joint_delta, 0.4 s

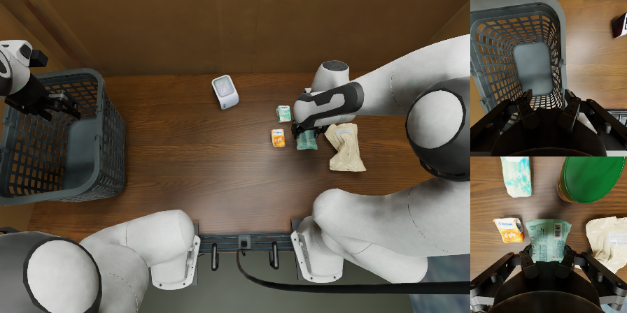R joints -43 10 41 -149 -11 143 -38, 376 -262 72, -23 0 -97, 1 -100 0, 64. L joints 15 -26 18 -137 9 112 -17, 339 503 355, -1 0 -100, 0 -100 0, 72. Camera 7 38 907, 33 -1 -94, -4 -100 0

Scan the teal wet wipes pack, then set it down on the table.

R553588407500388582575478 L500500500500500500500499
